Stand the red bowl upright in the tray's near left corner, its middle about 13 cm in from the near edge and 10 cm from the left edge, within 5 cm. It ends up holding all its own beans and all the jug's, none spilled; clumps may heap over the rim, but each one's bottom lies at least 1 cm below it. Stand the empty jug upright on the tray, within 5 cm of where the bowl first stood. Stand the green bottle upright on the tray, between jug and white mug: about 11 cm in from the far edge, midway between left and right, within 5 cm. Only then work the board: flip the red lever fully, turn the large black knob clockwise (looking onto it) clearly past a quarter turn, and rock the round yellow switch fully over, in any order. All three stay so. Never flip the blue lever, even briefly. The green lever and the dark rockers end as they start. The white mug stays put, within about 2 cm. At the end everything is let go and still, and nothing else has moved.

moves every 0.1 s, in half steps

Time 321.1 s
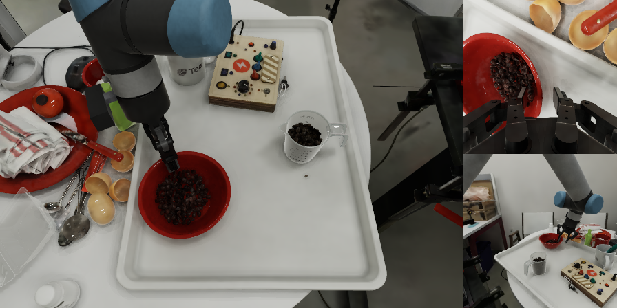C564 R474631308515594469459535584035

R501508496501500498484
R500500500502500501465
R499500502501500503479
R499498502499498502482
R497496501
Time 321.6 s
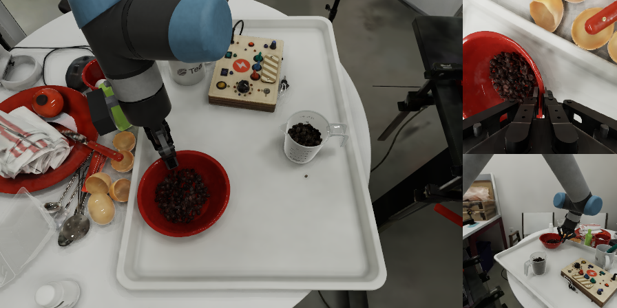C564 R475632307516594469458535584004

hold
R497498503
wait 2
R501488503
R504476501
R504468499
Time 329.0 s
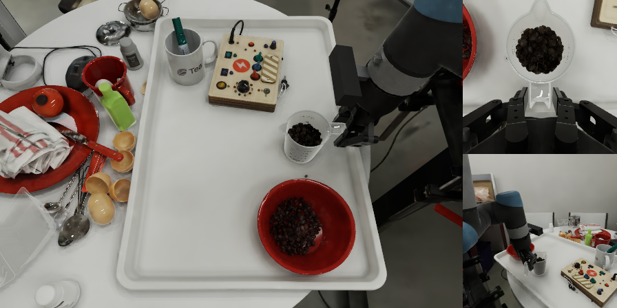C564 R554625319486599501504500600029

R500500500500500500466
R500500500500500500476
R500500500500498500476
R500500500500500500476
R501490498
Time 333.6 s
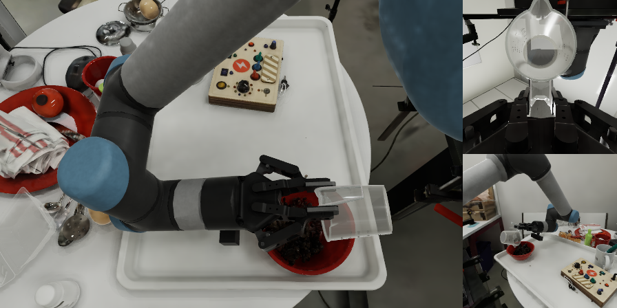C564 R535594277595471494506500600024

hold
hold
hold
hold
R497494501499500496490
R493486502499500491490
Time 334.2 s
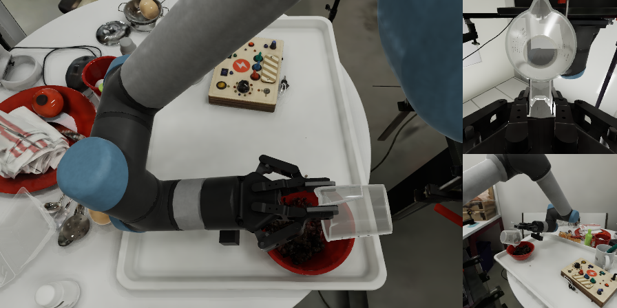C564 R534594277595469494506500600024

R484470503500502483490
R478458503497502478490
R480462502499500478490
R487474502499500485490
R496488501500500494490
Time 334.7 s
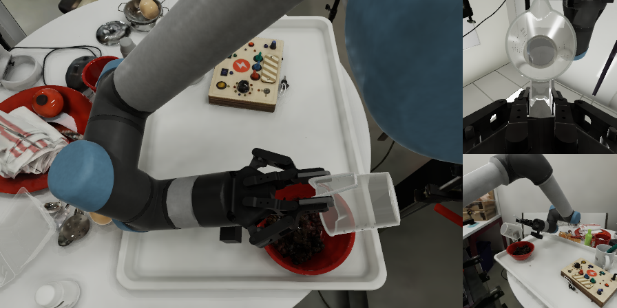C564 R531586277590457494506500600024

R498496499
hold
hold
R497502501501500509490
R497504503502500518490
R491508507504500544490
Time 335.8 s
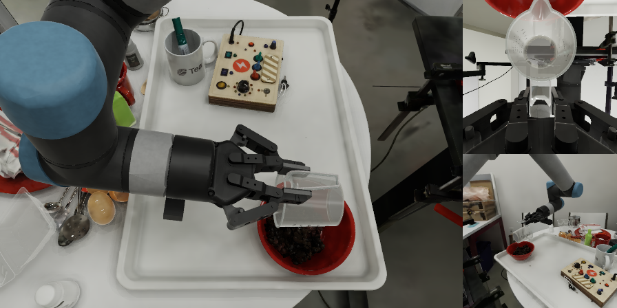C564 R524591281596527494506500600024

R439520527507500589490
R418522533506500591490
R403530534508500592490
R406534532507500594490
R423552526505500593490
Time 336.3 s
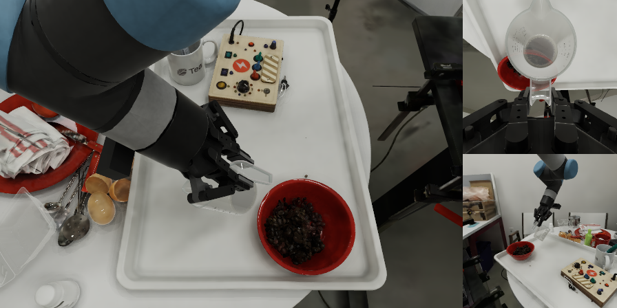C564 R506598287554584497506499600024

R437564522505500593490
R461578514505500587490
R473580510507500583490
R487570506505500565490
R492556506504500550490
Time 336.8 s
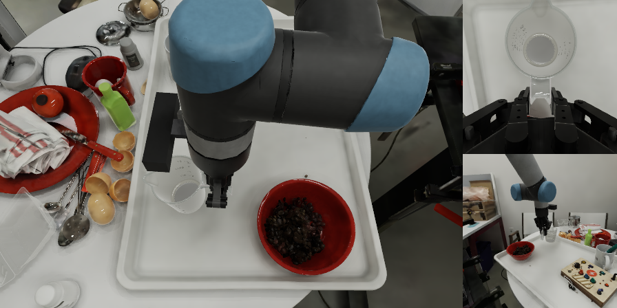C564 R498615290494600501506499600024

R494548504501500526490
R499550502500500511490
R499544502
R502536501
R502520501
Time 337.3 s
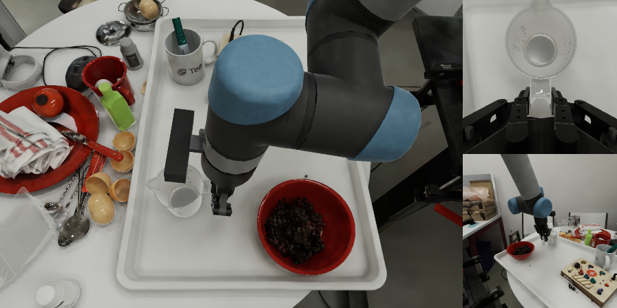C564 R498625290486599502506499600024

R502508501
hold
hold
R502502501498502499526
R502502501500502500526
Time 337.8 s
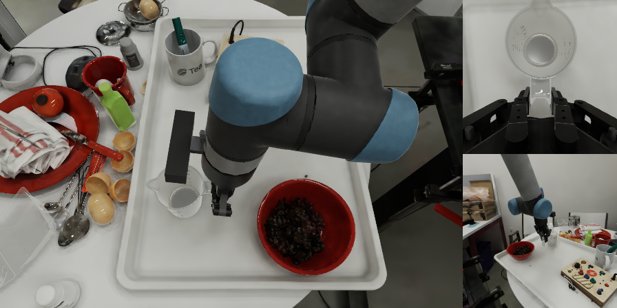C564 R498625290486599501507500600027

R502502501500500500526
R502500501501500498519
R500500500498500499507
hold
hold
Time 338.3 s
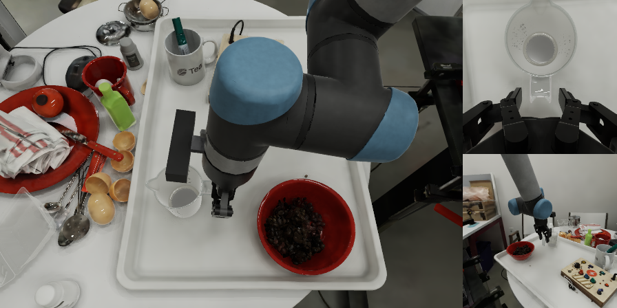C564 R498626290486599501507500600050

hold
hold
R500488500
R503476499
R504444501
R505422504
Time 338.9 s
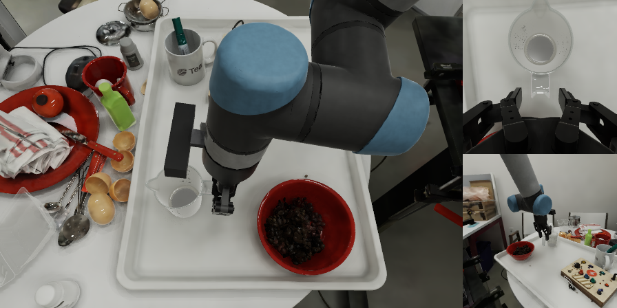C564 R498620291486599501507500600050

R477420528501496498500
R449436550501490496500
R412462575502486494500
R400478584500486494500
R391490591501486492500
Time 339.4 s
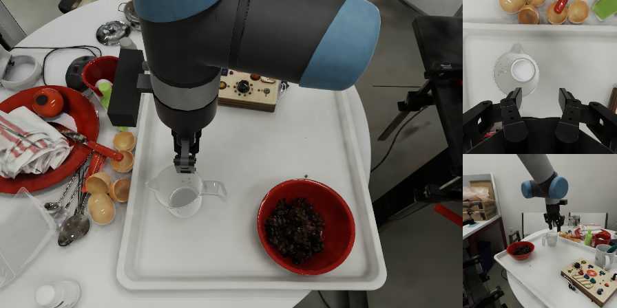C564 R483609304490600501499499600050

R391490593501484492500
R391492593501484492500
R391492593500484494500
R393494592501486492500
R393494592501484492500
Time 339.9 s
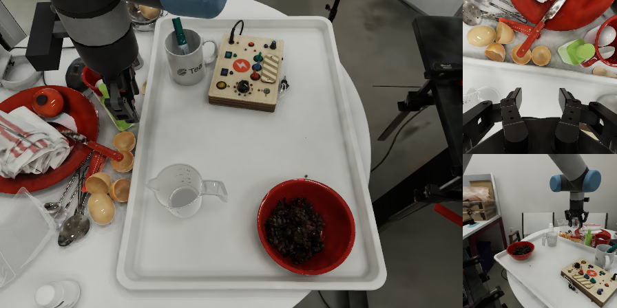C564 R459607325496600500487499599050

R405494583501486492500
R417496573500488494500
R445498548499494496500
R463500533499496497500
R486502514
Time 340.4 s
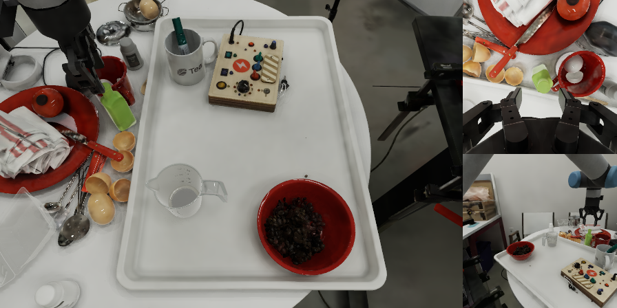C564 R444605337500600500480500598050

R495502509
hold
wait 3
R500512500
R500522500
R501542503
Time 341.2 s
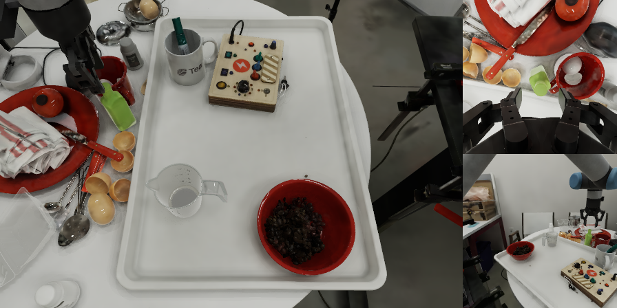C564 R444608338500600500479500598050

R501556503
R501552503
R502538501
R502518501500500500488
R502510501500500500488
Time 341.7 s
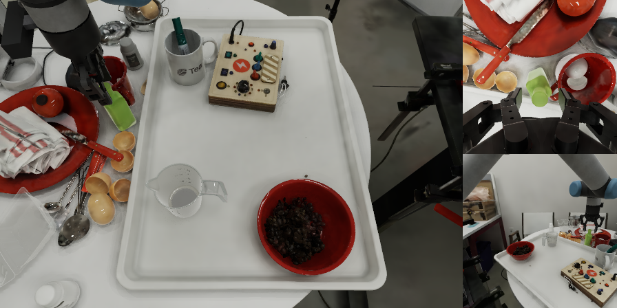C564 R444616338500600500479500598044

R500504500500500500479
R500504500500500500489
R500504500500500500485
R500500500500500500493
R500500500500500500473
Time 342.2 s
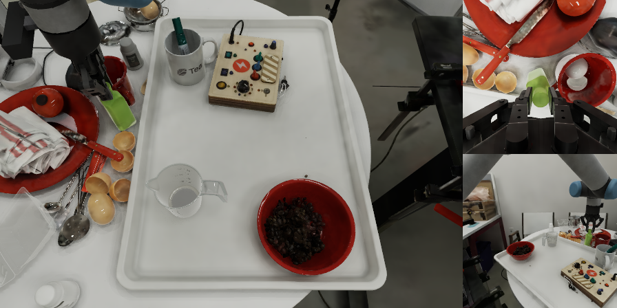C564 R444616338500600500479500598022

R500500500500500500477
R500500500500500500478
R503500499500500500481
R503500499500500500482
R500500500500500500482
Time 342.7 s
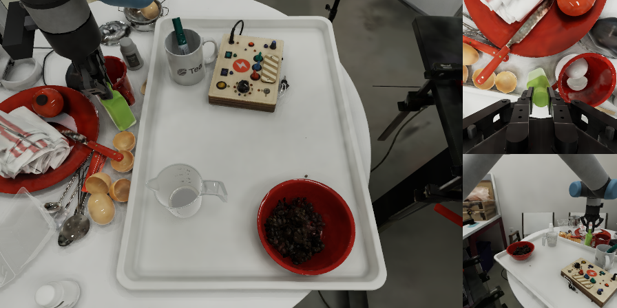C564 R444616338500600500479500598018

R500490500
R500480500
R500452500
R498430499
R497412501
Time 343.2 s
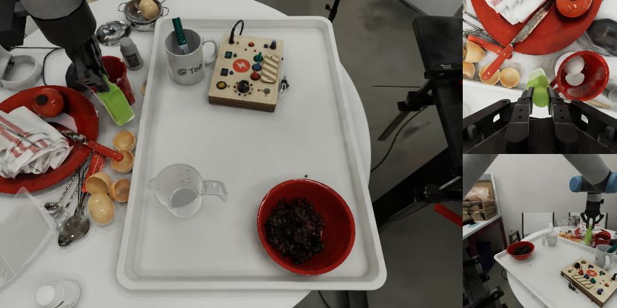C564 R444609338501600500479500598018

R497410501
R496428501
R496446501
R496470501
R496480501
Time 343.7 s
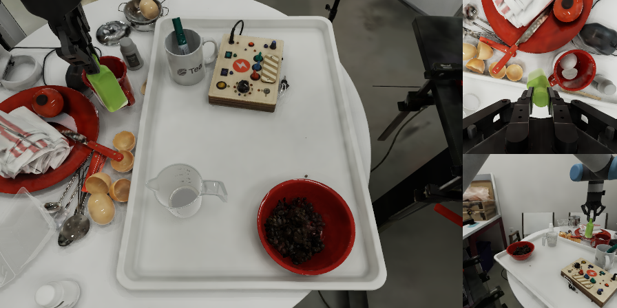C564 R445598338501600500479500598018

R496488501
R496488501
R496488501
R496488501
R497492501
R498496499
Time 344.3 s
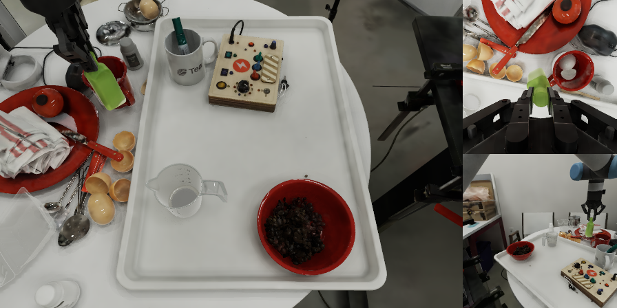C564 R444597338500600500479500598018

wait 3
R507500498500498500490
R516502497500496500490
R538508494500492500490
R553512493500488500490
R579518492500484500490
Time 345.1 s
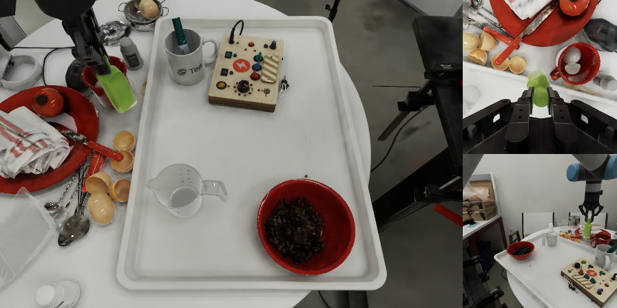C564 R451598337500600500474500597017

R594520491500480500490
R610524488501478498490
R615524487501478498490
R603526490500478500490
R592530492500480500490
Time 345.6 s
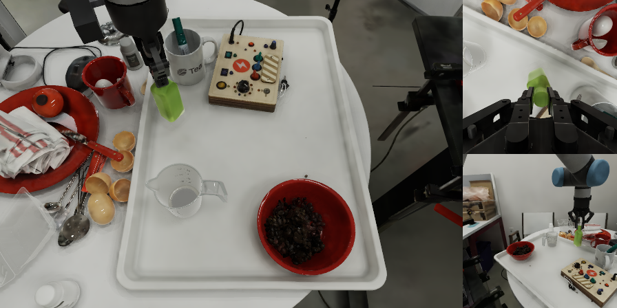C564 R474603334500600500458500591017

R563536495500486500490
R548540496500492500490
R529544497
R522550497
R511544500
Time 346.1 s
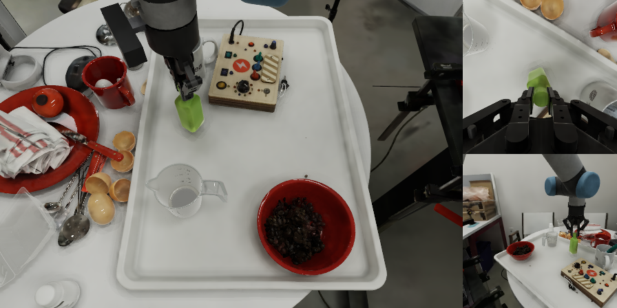C564 R482611333499600501453499588017

R508536501
R506522502
R506516500
R504510499
R504510499
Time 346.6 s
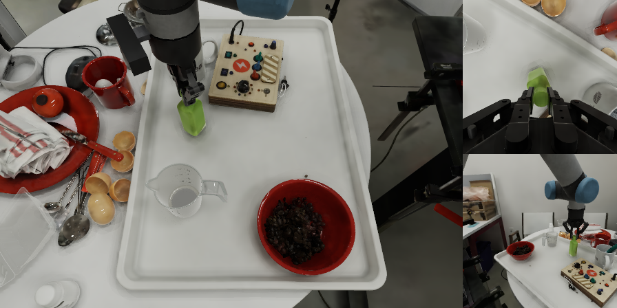C564 R483614333499600501453499588017

R504506501
R502504501
hold
R500500500500500500527
R500500500500500500527
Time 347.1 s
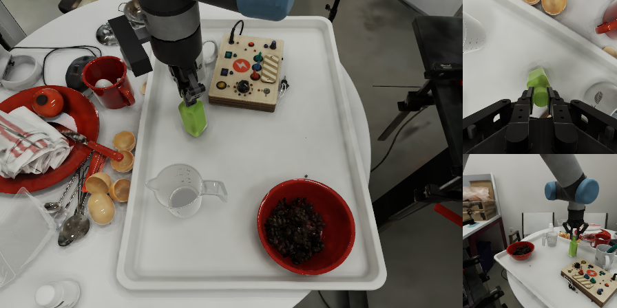C564 R483615333500600500453500588021

R500500500500500500527
R500500500500500500520
R500500500500500500508
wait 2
R500488500
R500476500
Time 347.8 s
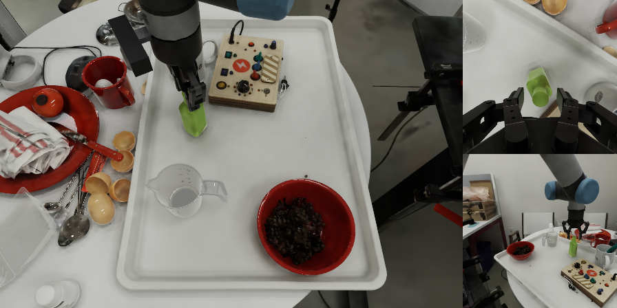C564 R483614333500600500453500588044

R507450505
R513432511
R544466537500500500495
R571514557500500500495
R593556573500500500486
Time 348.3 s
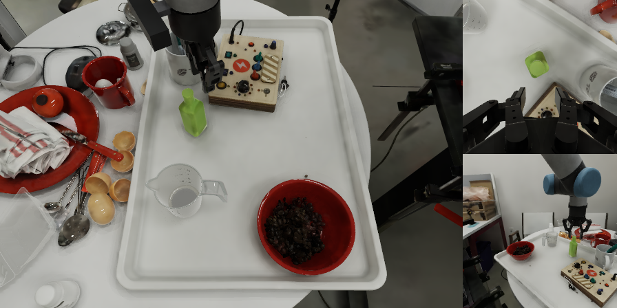C564 R493610340500600500453500588040

R592558575500500500491
R582554567500500500491
R571548557
R548534538
R533524527
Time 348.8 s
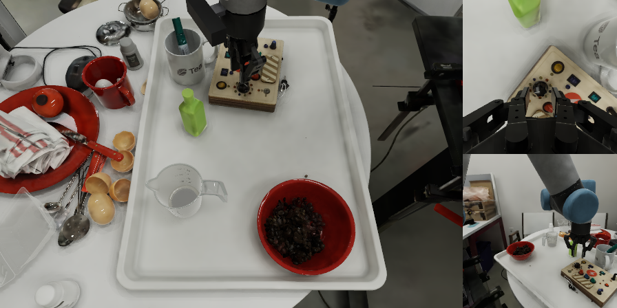C564 R508621353500600500453500588030

R513510511
R507504505
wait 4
R500508500
R500516500
R503534499
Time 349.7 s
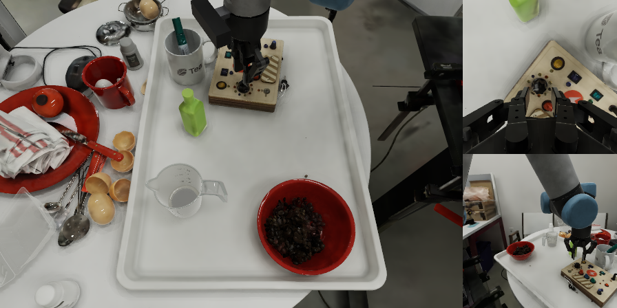C564 R510623354500600500453500588030

R503544499
R504542499
R503530499
R503516499
R500508500
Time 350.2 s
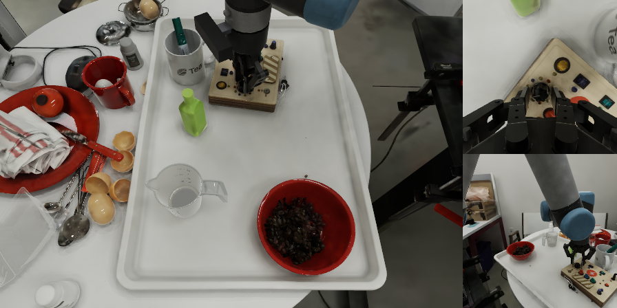C564 R510630354500600500453500588030

hold
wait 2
R500502500500506500493
R500500500500512500493
R500500500500516500493
R500500500500514500500
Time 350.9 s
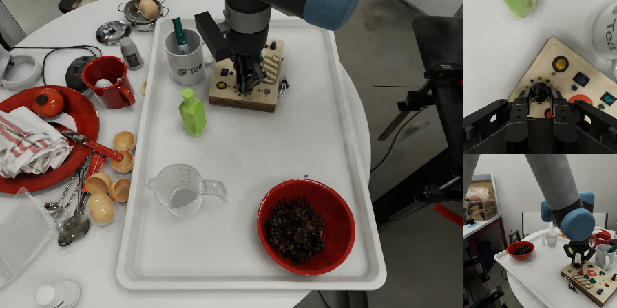C564 R510630354500600500459500591023

R500500500500540500500
R500500500500566500500
R500500500500604500500
R500500500500618500500
R500500500500632500500
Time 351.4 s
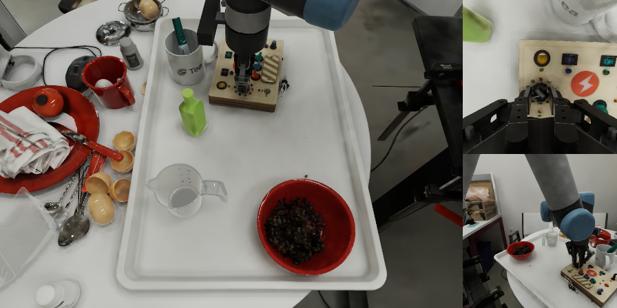C564 R510630353500600500524500597023

R500500500500630500500
R500500500500632500500
R500500500500630500500
R500500500500630500500
R502500501500630500500
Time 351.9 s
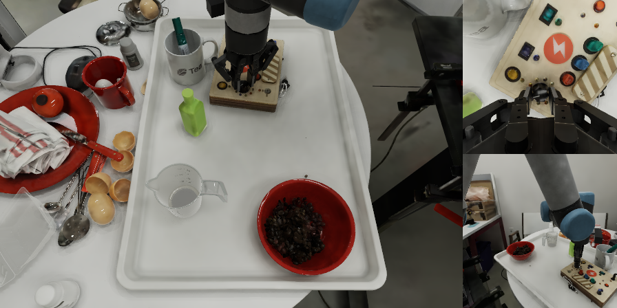C564 R510630354500600500596500528023

R502500501500608500500
R500500500500584500500
R500500500500542500500
R500500500500518500500
hold
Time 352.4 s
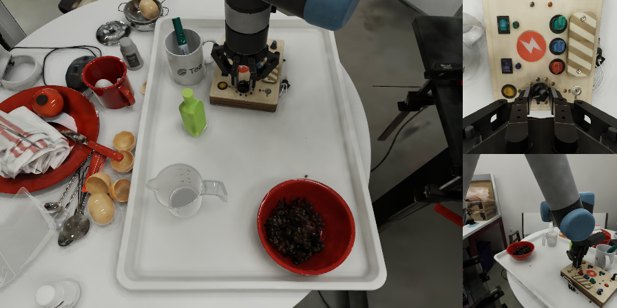C564 R510630354500600500598500482023

hold
hold
R500500500500500500508
R500500500500500500508
R500490500500500500507
R500480500
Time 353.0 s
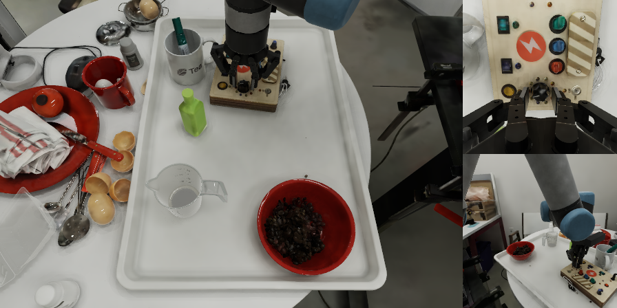C564 R510630354500600500598500481031

R506464506499498496500
R510454514499498491500
R520468533497498480484
R526486547495500471484
R523500544496500475484
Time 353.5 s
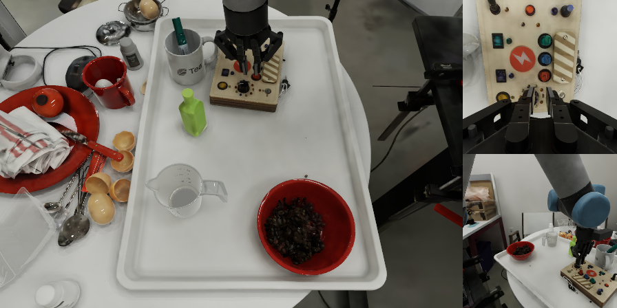C564 R514624359514599497597486483016

R515500531498500482500
R506500513498498493500
R501500509
hold
hold
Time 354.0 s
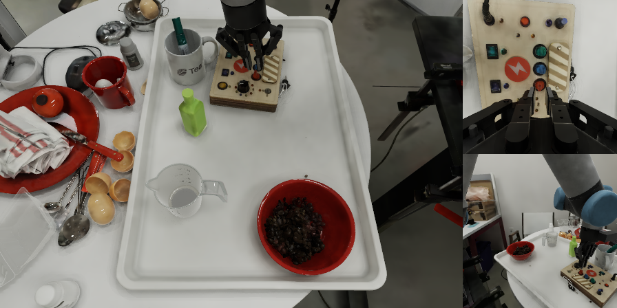C564 R515625362519598496597480484015

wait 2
R499504502
R502508501
R504520499
R506528500
R506526500
R504520499
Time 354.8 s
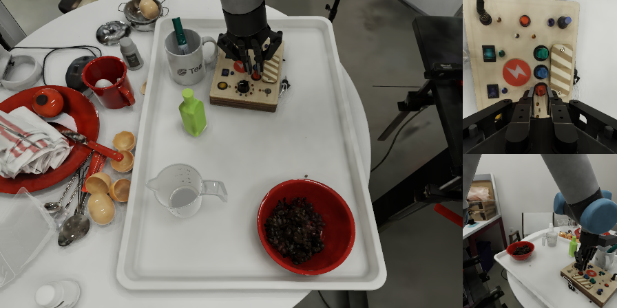C564 R516629362519598496597481484015

R503510497
R503506499
hold
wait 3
R501500498502500501493
R501500498502500501493
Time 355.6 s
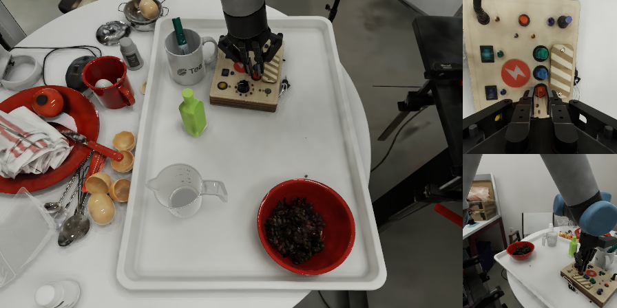C564 R516630362519598497597481483011

R503500497502500511494
R503498499503500522500
R507498498506500538500
R507498498507500545500
R509498499509500548500
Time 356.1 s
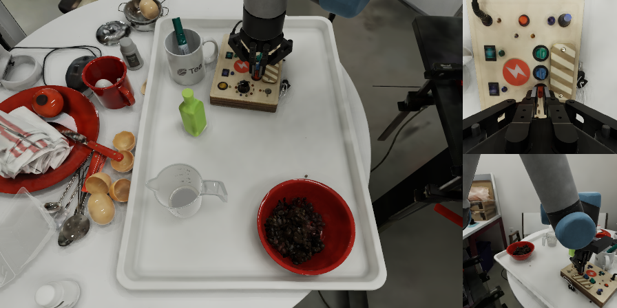C564 R517630362496600501598504483008

R507498498507500545500
R504498499505500527500
R503498499502500511500
hold
hold
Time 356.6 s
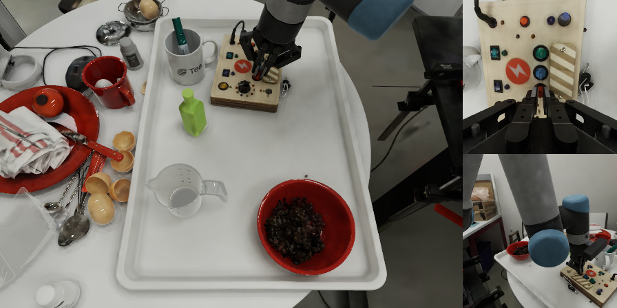C564 R518630362480598503597520484008

R497498501499500502506
R497498501499502502506
R502484501500500500506
R504470499
R474466489503500510494
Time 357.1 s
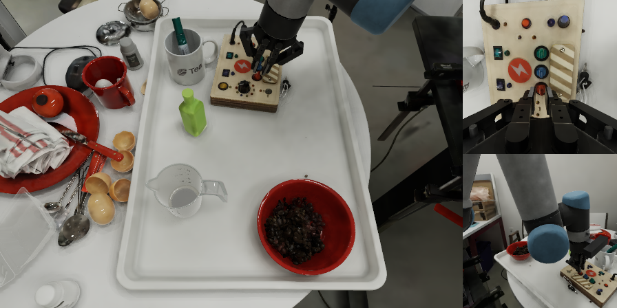C564 R518626362480598503596521483014

R442474479503500520494
R411492471505500529486
R402502472504500531491
R419506476504500525492
R443504482502500518500
